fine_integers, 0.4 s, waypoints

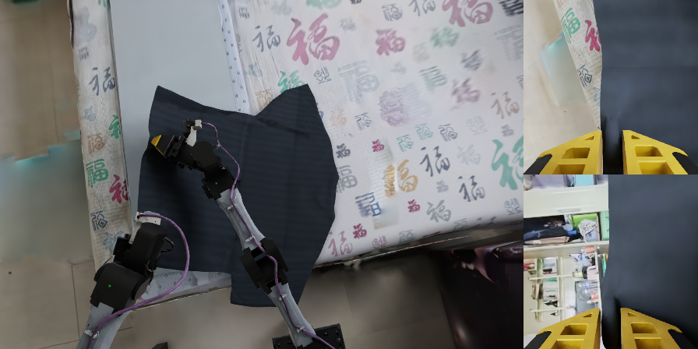R 652 37 209, 57 82 -7, -9 -2 -100, 9. L 387 108 274, 49 25 -84, -33 -84 -44, 9. Camera 285 -187 1200, 21 -5 -98, -20 -98 1
65213,3720,20905,-15596,5451,-4127,876,38653,10829,27442,-26307,6214,-6168,863

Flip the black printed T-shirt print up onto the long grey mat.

66098,2462,25738,-14644,5572,-5160,32,39894,12171,27800,-25529,5759,-6196,0
